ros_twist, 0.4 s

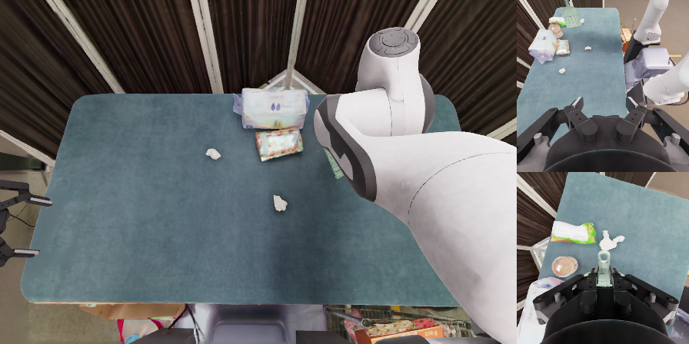R 599 -314 215, 6 -24 -97, -96 -28 1, 20. L 325 378 319, 1 -56 -83, -100 -3 0, 85. Camera 234 -36 850, 37 0 -93, 2 -100 0

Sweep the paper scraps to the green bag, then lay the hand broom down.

right_twist: {linear: {x: 0.003, y: 0.002, z: 0.001}, angular: {x: -0.01, y: 0.00, z: -0.01}}
right_gripper: {position: 0.000}
left_twist: {linear: {x: 0.000, y: 0.000, z: 0.000}, angular: {x: 0.00, y: 0.00, z: 0.00}}
left_gripper: {position: 0.085}
